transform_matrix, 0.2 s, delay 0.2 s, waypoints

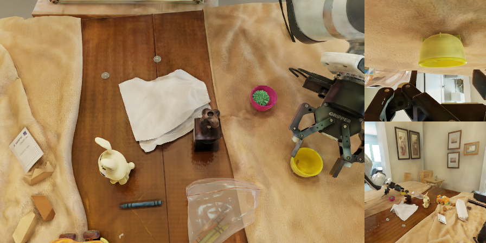R 661 438 57, 75 -43 -50, 50 87 0, 76. Camera 818 189 545, -45 -1 -89, -1 100 0
matrix: -0.437 0.496 0.751 0.661 0.248 0.869 -0.429 0.438 -0.865 -0.001 -0.502 0.057; gripper: 0.076

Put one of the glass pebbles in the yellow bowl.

matrix: -0.624 0.490 0.608 0.575 0.349 0.871 -0.345 0.337 -0.699 -0.003 -0.715 0.099; gripper: 0.036
